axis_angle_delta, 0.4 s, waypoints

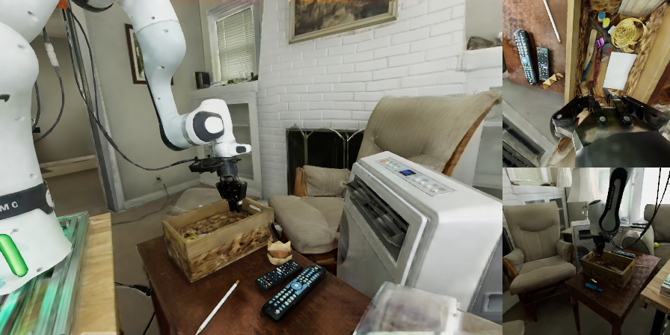R 479 131 128, 5 -16 -99, -25 95 -17, 25. Camera 177 -549 452, 46 85 -25, 87 -49 -7

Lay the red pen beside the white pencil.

position: -0.3 -1.1 -6.8; rotation: -0.25 0.50 -0.83 1.1; gripper: 2.4
